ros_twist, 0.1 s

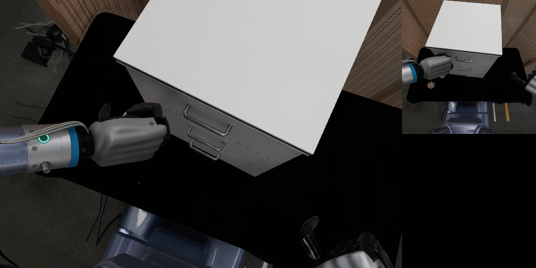R 280 -261 614, 35 -9 -93, 46 89 8, 89, tips -12 82 134, -18 155 142, -21 85 84, -35 80 71, -51 87 61. L 372 120 572, 60 42 -68, 24 -91 -34, 89, tips -18 84 133, -12 158 137, 6 84 83, 22 84 71, 39 90 64. Camera 267 -44 1050, 22 8 -97, 35 -94 0

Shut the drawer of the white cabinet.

finished: true
